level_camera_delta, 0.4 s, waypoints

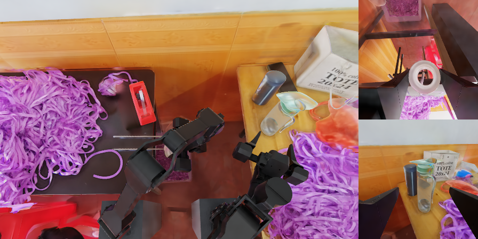R 260 624 175, 42 17 89, 90 1 -43, 86. L -41 815 200, -57 82 -6, 2 -6 -100, 44. Camera 815, -1 93 36, 100 1 0

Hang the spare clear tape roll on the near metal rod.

R500500500 L488507500500500500489
